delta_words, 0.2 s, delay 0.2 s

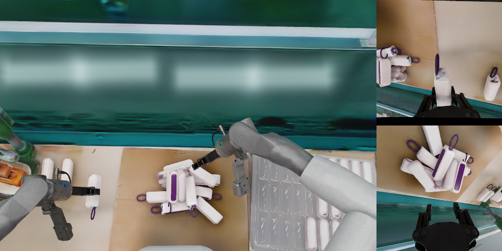R 54 1017 381, -41 91 4, -78 -33 -53, 49. L -294 1067 300, 32 92 24, -95 32 5, 28. Camera 1197, 1 89 45, 100 -1 0

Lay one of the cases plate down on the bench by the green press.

R right 18 down 48 tipaway 8 ccw 17 tipright 13 open 2 L left 125 down 34 near 25 tipnear 4 ccw 6 tipleft 13 close 28
